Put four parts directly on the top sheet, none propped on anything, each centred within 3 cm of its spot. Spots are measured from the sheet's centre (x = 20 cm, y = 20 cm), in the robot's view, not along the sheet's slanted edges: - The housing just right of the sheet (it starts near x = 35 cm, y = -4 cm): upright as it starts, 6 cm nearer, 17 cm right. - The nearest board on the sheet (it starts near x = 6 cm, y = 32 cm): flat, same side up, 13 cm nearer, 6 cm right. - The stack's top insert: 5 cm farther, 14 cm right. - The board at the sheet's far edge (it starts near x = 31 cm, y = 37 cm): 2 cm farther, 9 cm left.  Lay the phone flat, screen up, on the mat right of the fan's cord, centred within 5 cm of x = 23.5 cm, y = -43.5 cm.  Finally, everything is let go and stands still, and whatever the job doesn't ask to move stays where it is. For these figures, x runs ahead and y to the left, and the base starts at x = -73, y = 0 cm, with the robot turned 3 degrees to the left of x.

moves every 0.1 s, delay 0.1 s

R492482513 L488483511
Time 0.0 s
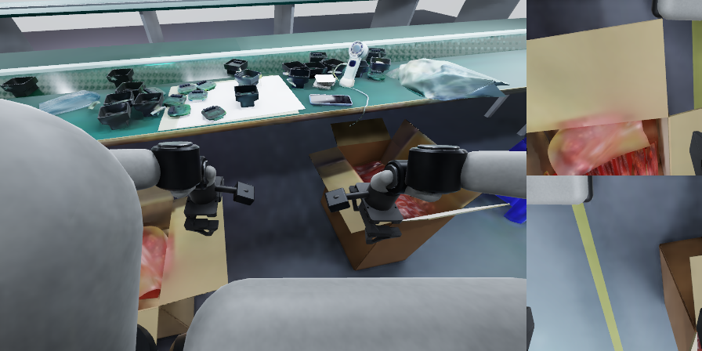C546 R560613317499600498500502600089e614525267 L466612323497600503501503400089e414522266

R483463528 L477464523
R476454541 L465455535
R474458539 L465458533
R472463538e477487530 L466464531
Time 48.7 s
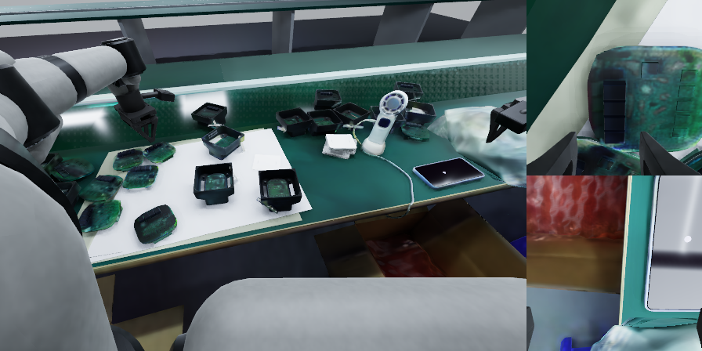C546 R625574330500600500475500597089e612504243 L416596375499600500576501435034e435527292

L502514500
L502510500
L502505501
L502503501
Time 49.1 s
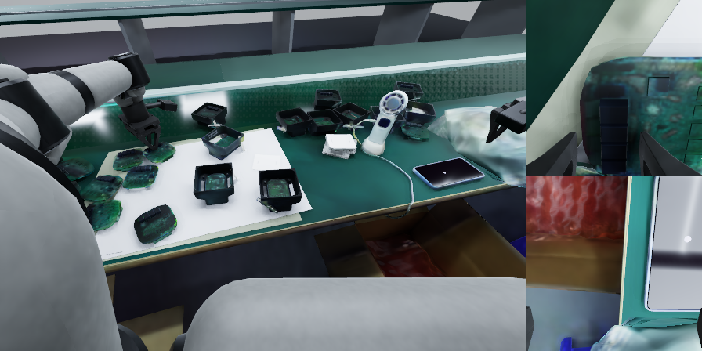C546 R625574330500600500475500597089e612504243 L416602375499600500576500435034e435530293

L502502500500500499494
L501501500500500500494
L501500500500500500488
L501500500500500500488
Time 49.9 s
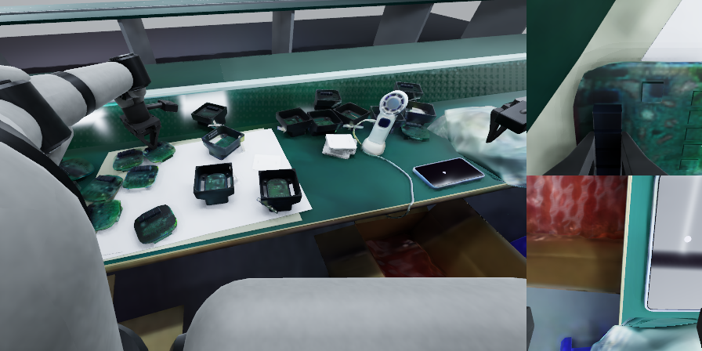C546 R625574330500600500475500597089e612504243 L416602375500600500576500435013e435531293

L500500500500500500495
L501494501500500500504
L502489501
L504480501
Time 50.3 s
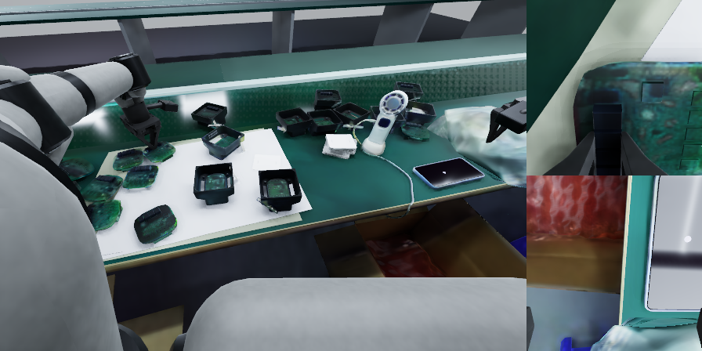C546 R625574330500600500475500597089e612504243 L417602375500600500576500435013e435530293

L504472502
L503480502
L500491501
hold
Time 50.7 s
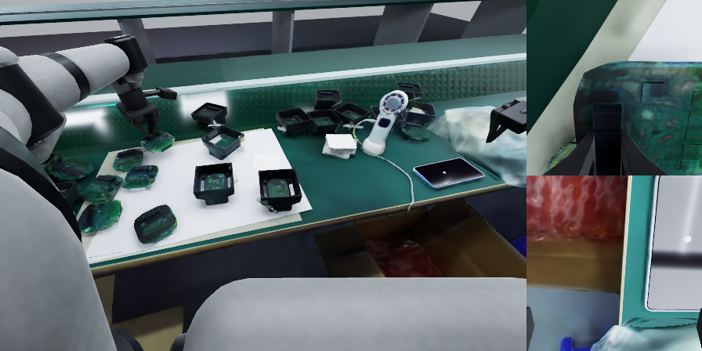C546 R625574330500600500475500597089e612504243 L418593377500600501576500435013e436527293

L499502498
L499502498
L499501498
hold
hold
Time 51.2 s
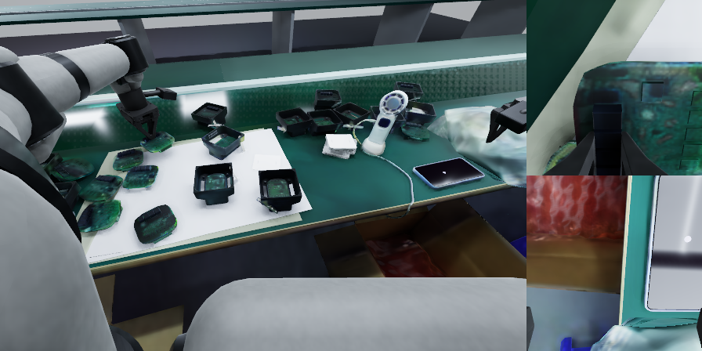C546 R625574330500600500475500597089e612504243 L418594376500600500576500435013e436526293

hold
L510500493500508500500
L519500486500516500500
L522499483501519499500
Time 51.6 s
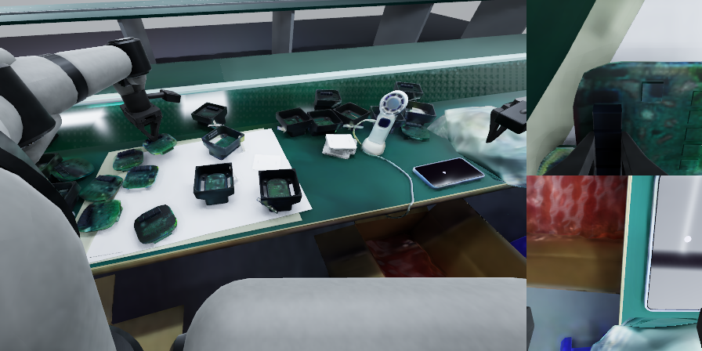C546 R625574330500600500475500597089e612504243 L424596373500600498567498426013e433525290

L515495483501518500500
L516495484501518500500
L519495485502518500500
L520497484502518500500
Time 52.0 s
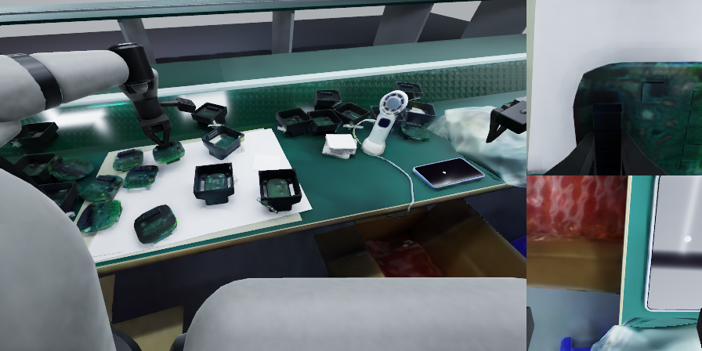C546 R625574330500600500475500597089e612504243 L433595366500600498544498410013e427522282

L518498485501518500500
L511509490501512500500
L506520495501506500500
L502519498
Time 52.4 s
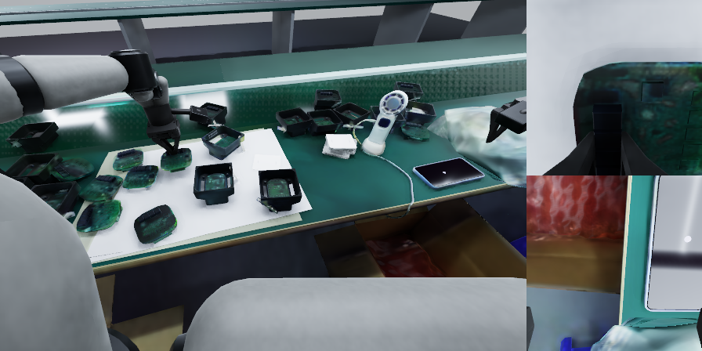C546 R625574330500600500475500597089e612504243 L439597362500600499528500404013e425520278

L500515498
L500506502
L500502503
L500500503502500500516
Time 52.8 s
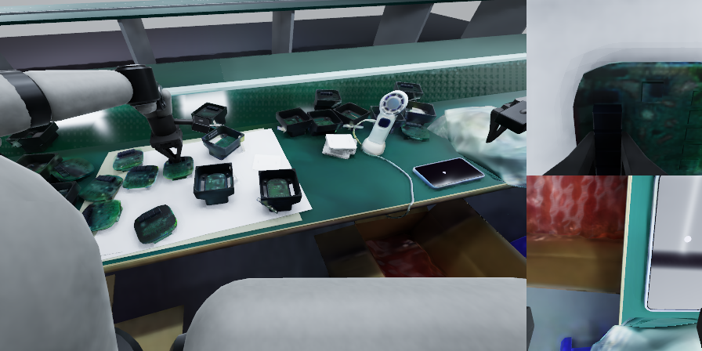C546 R625574330500600500475500597089e612504243 L439602360500600498527498404013e424522278

L500500503502500500516
L500500502501500500511
hold
hold
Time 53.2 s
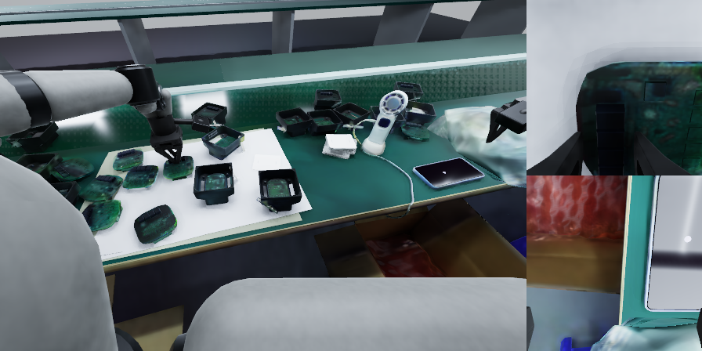C546 R625574330500600500475500597089e612504243 L438602361500600500527500404028e424521278

hold
L500492501
L500484501
L500470500
L500458500
L498469501
L499487501
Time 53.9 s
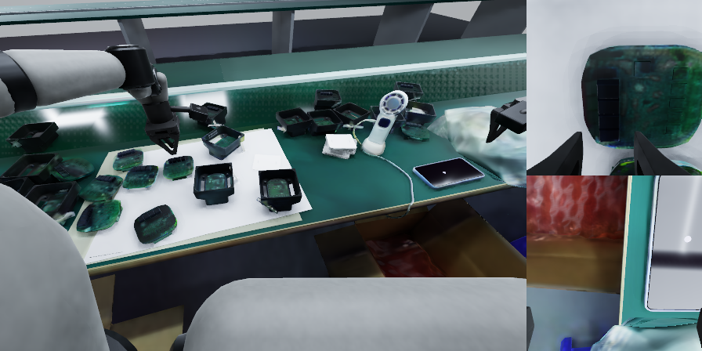C546 R625574330500600500475500597089e612504243 L439590362499600501526501404028e425518277

L500500498
L499502497
L499501497
L499501497
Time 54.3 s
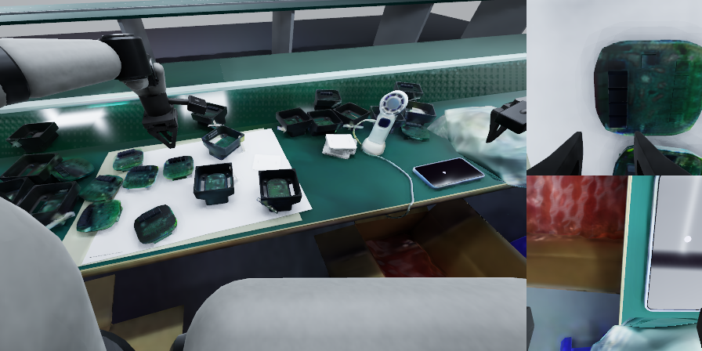C546 R625574330500600500475500597089e612504243 L439590362500600501526501404028e425517276

L499501498
hold
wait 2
L499495487500504500500
L498489474500508500500
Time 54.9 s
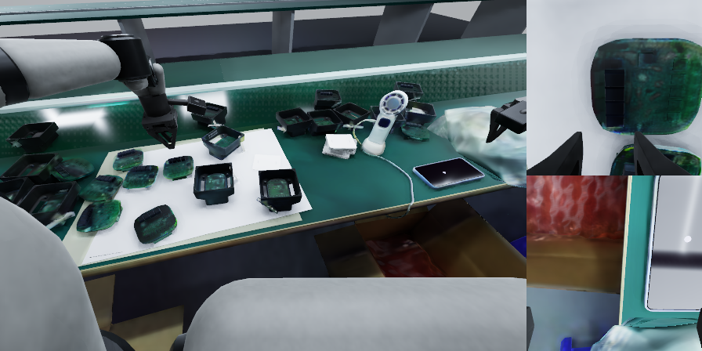C546 R625574330500600500475500597089e612504243 L439590359500600499525499403028e424516274

L496489475501513500507
L495489485502517500507
L496495484501519500508
L496497481501519501505
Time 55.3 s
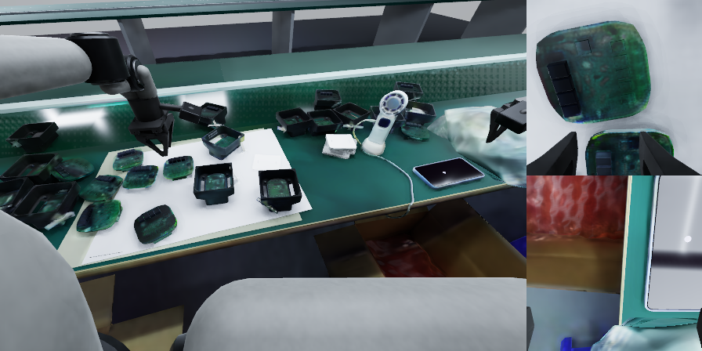C546 R625574330500600500475500597089e612504243 L439587350501600499501499400035e421512264

L495498479501519501507
L495496479501519501506
L495497478501518501508
L495497477502518501505
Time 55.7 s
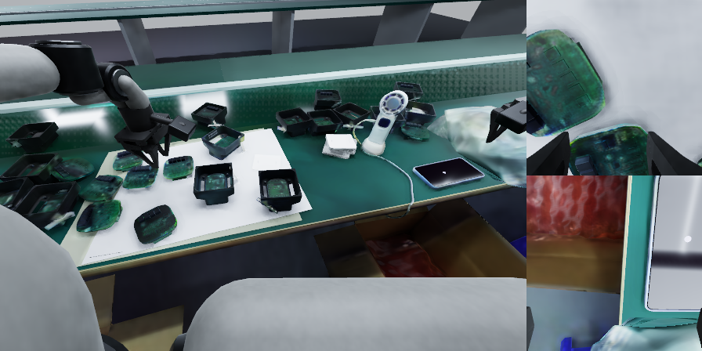C546 R625574330500600500475500597089e612504243 L438588340501600498474498403044e419510256

L495497477502519501507
L495497477502519500505
L496498479502519500507
L497499479501519501505
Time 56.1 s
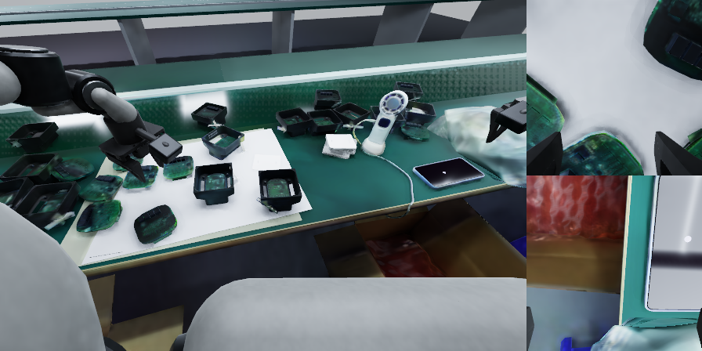C546 R625574330500600500475500597089e612504243 L437587330501600499448499414052e418508247

L498498482501519501507
L498498484502519500505
L497499485502519500507
L498501486501519500505
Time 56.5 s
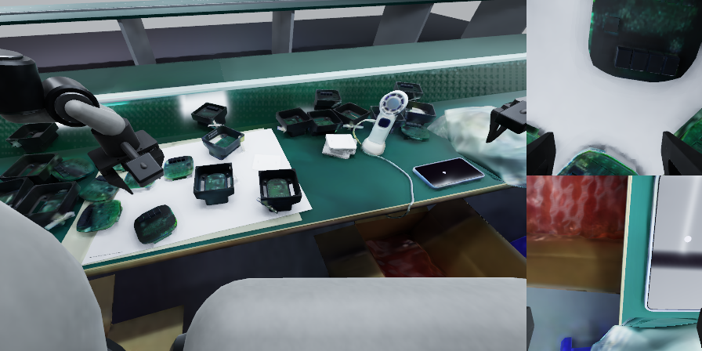C546 R625574330500600500475500597089e612504243 L436587322500600499427499432059e418507243

L499504489501511500500
L499506492501503500500
L498506493
L499505496
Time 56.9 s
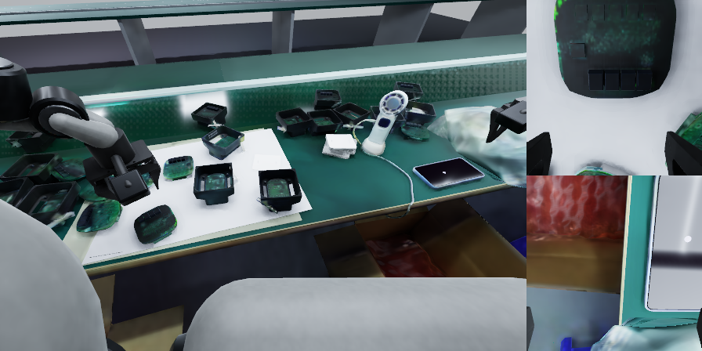C546 R625574330500600500475500597089e612504243 L436589318500600499420500440062e418507240

L499504497
L500504497
L500504498
L499504497
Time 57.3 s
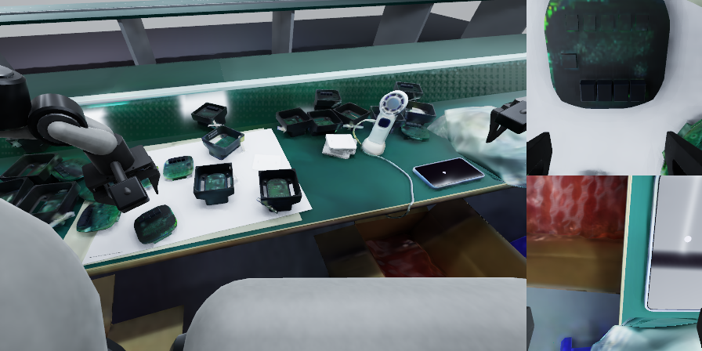C546 R625574330500600500475500597089e612504243 L436591316500600500420500440062e418507239

L499504497
L500502499
hold
hold
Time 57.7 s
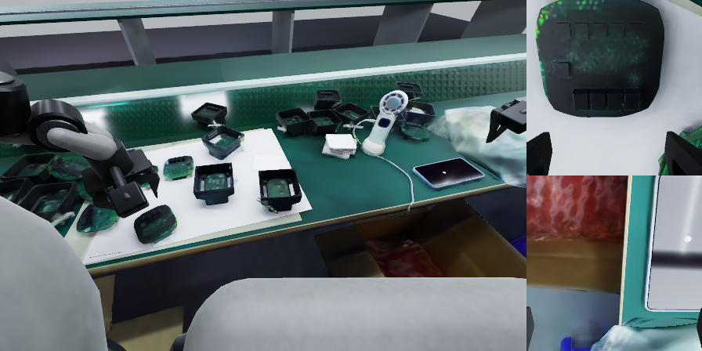C546 R625574330500600500475500597089e612504243 L435592315500600500420500439062e418507238

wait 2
L502510500
L504520499
L504524497
L503520500
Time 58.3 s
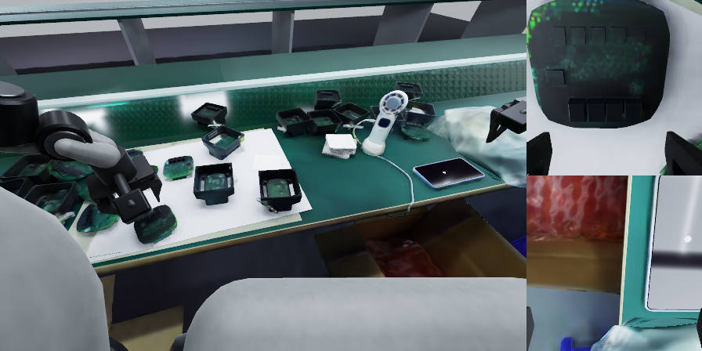C546 R625574330500600500475500597089e612504243 L435597314500600500421500439062e418507239

L502514501
L501511500
L501506501
L501504501
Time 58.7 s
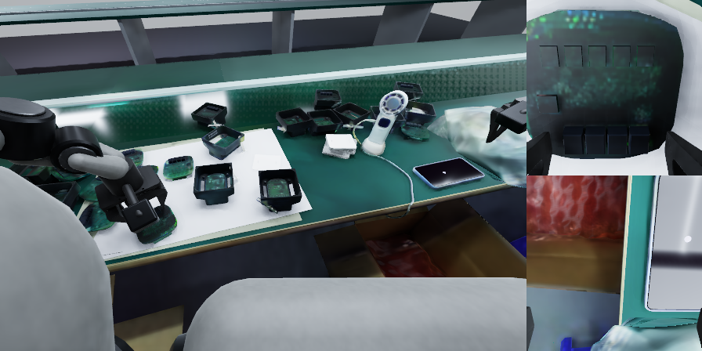C546 R625574330500600500475500597089e612504243 L436602314500600500420500439062e417509241

L501502501500501500494
L500502501500501500494
L501501501500501500488
L500501501500500500488
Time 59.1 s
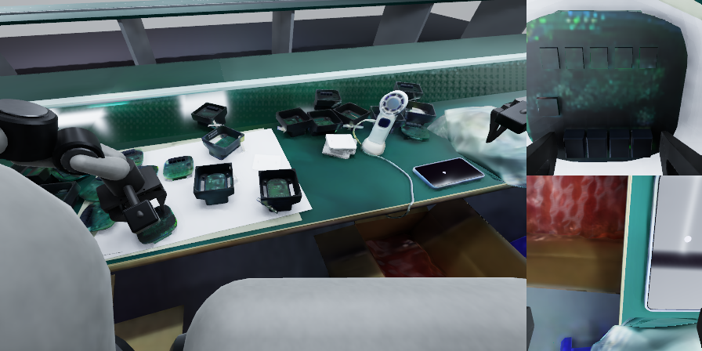C546 R625574330500600500475500597089e612504243 L436602314500600501420500440052e417509241

L500501501500500500488
L500501500500501500488
L500501500500500500494
L500500501500500500494
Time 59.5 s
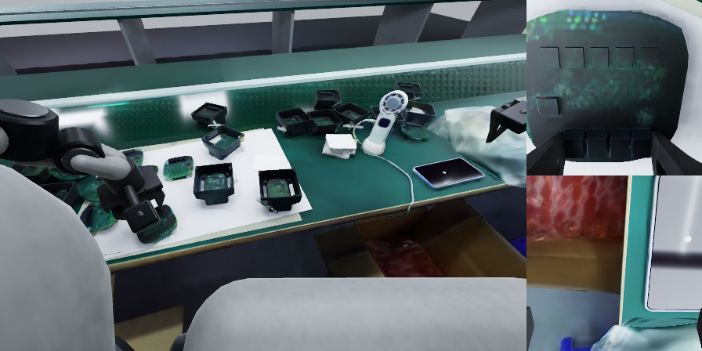C546 R625574330500600500475500597089e612504243 L436602314500600501420500440046e417509241

L500494500500500500494
L500489500500500500504
L500479500
L499471501
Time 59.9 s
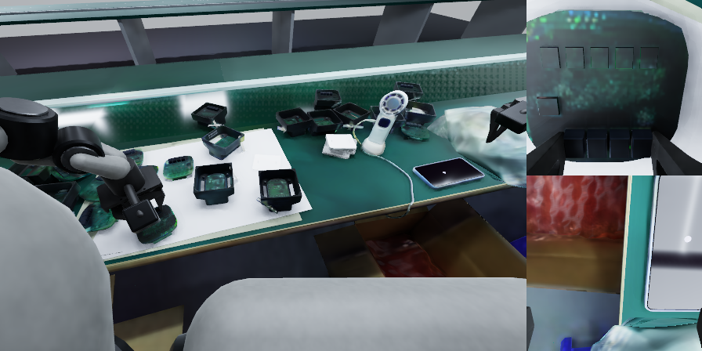C546 R625574330500600500475500597089e612504243 L437600314500600499420500440046e417508241

L498478502
L498491500
L500498499
L500498499
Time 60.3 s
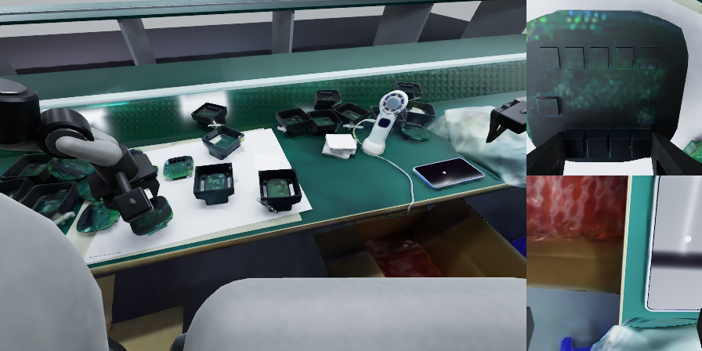C546 R625574330500600500475500597089e612504243 L436595315500600501420500440046e418507239

L500498498
L500498498
L501498499
hold
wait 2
